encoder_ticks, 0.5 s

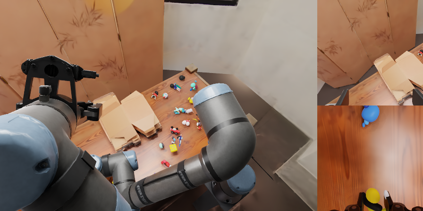R joints -19 -110 -107 -54 90 -19, 304 201 76, 0 -1 -100, 100 0 0, 32. L joints -74 -54 -86 -86 71 41, 351 152 664, 72 -14 -68, -42 -86 -28, 87. Camera 19 110 1033, 48 -30 -83, -53 -85 0
1832,800,826,1439,3073,1830,32,1203,1431,1070,1072,2857,2509,87

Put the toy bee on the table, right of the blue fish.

1833,794,825,1447,3073,1832,0,1203,1431,1070,1072,2857,2509,88
